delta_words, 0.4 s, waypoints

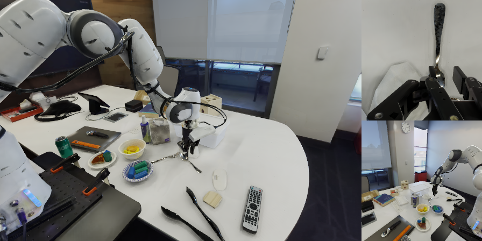R 20 573 732, -3 100 0, -81 -2 -58, 30. Camera 642, -2 46 89, 100 4 0

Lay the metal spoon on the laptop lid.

R right 2 down 54 near 5 cw 1 tipright 2 close 1
